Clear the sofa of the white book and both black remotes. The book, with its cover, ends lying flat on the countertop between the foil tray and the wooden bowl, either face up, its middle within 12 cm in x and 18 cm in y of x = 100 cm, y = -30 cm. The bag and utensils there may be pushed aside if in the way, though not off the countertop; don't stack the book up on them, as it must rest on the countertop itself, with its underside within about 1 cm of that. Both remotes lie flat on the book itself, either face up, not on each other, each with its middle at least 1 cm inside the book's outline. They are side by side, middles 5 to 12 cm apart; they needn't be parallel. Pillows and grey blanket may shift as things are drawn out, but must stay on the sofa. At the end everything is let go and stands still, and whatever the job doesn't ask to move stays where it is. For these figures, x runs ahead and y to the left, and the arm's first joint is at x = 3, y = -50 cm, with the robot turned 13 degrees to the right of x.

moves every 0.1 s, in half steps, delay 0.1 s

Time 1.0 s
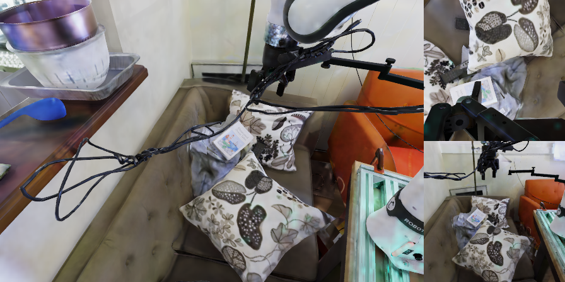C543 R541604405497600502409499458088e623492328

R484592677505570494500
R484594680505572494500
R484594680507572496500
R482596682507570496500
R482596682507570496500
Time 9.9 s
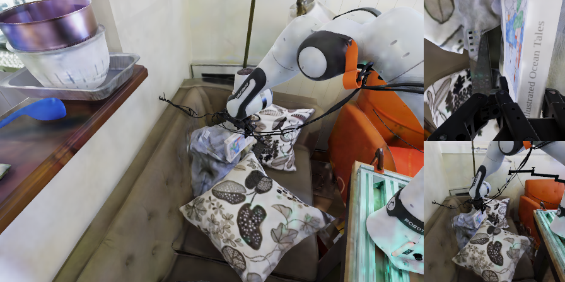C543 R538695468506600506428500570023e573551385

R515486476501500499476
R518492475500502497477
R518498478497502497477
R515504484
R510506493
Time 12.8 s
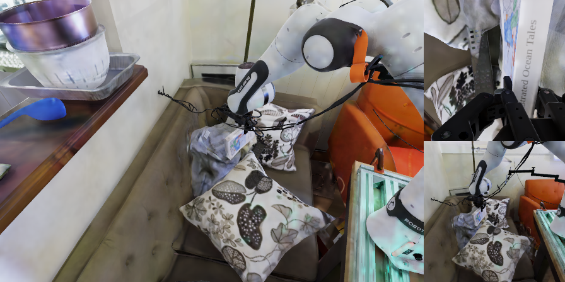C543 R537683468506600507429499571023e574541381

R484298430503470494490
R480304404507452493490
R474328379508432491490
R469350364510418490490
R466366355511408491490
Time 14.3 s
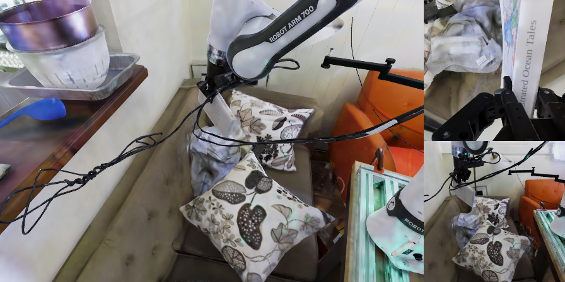C543 R498607414485595528421506439023e599497340

R437392363529404489490
R437394366532406489490
R434398366534408488490
R431400369536410488490
R426400372538410489490
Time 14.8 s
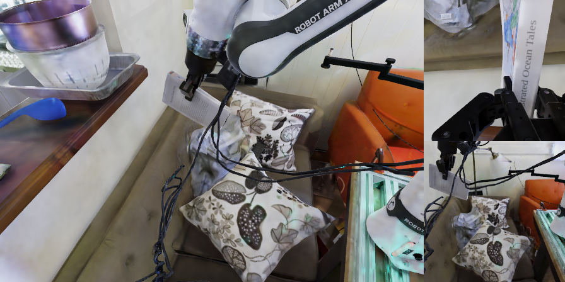C543 R482589389472591532466522408023e606493332

R417400375541412489490
R412400378542414490490
R406402378542414490490
R402402380542414490490
R392406384544414492490
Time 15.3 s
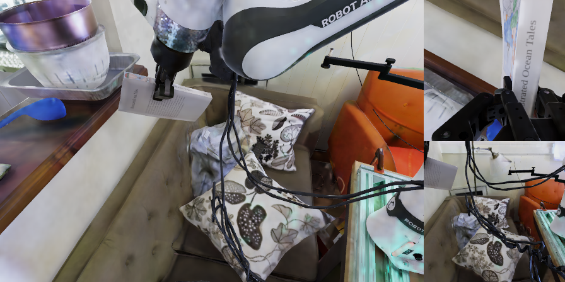C543 R465571365458585533516542411023e606493328

R381412390545416490490
R360426403546418492490
R343436415545418493490
R325460450544428495490
R310480480540436496490
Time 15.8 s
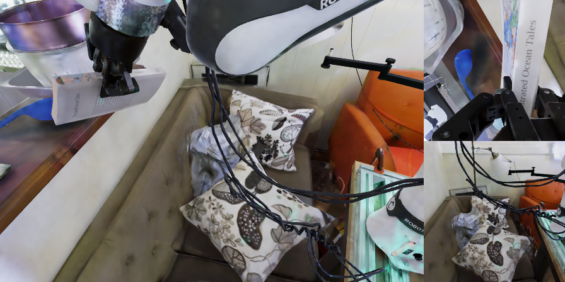C543 R444557346446579528555559441023e596496328

R319498505534450499490
R331506519528460499490
R363506517524470501490
R391498513520476502490
R428490506516484501490
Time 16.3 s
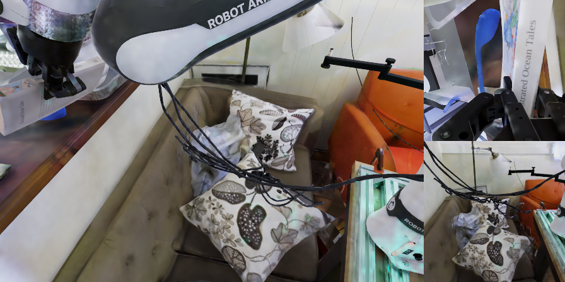C543 R419560349441577526567564463023e577506331

R455484498513488501490
R473480494511492503490
R484480491509492503490
R488484492509492503490
R491488492510494501490
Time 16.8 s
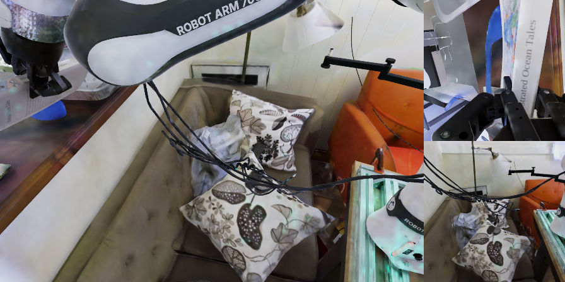C543 R414559350440576526568565466023e571510332

R493492493507494501490
R494496495504496501490
R496498496
hold
hold
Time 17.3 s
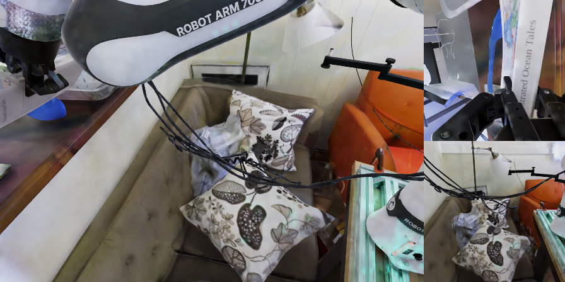C543 R413558349440575527568566469023e571511332

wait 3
R486512506501494501490
R472524509503486503490
R447546518503474506490
R427566527503464508490
R423572529500462508490
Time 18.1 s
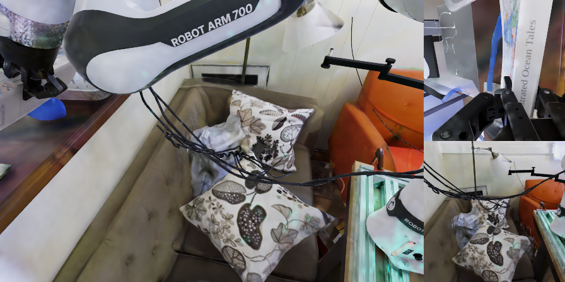C543 R408562350436573523570568480023e568514334

R427568527499466507490
R441550519496476507490
R454536508495482506490
R463530501493490504490
R470526499493492504490
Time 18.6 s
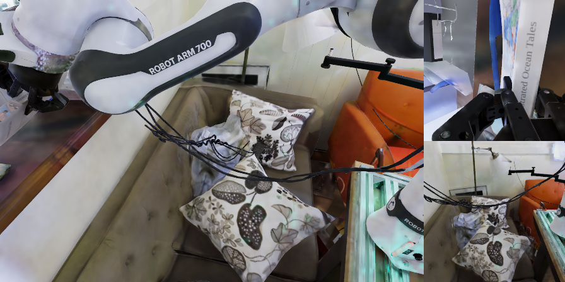C543 R399574355431571515571570493023e560523340

R476526499492496503490
R483534500492498500490
R489532500492500500490
R493528502490500499490
R499526501491500497490
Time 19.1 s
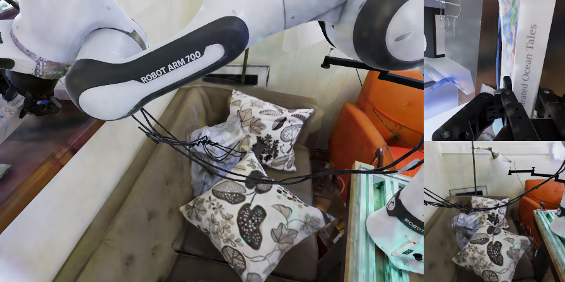C543 R395575355429570514570572494023e558527341

R501522501491502497490
R506524500491502497517
R507528498491502497517
R518532498491502497525
R531532496494502497518
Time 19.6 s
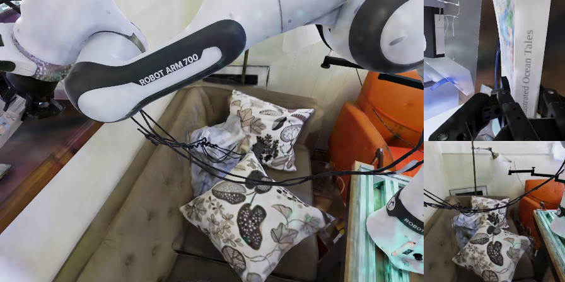C543 R395578355430570513570571494038e557528341

R544534492493500499509
R556538490493502499500
R565542490494502497500
R570542490494504497500
R570540490497504497500
